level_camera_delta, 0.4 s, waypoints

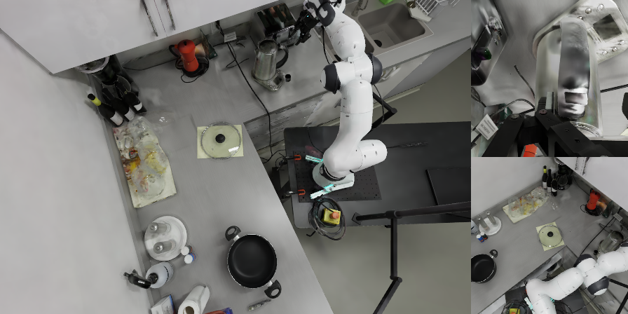R 332 1046 1046, -47 88 -8, 22 3 -98, 68. Camera 1322, 0 95 31, 100 0 0

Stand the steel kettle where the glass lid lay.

R456542498498501500499
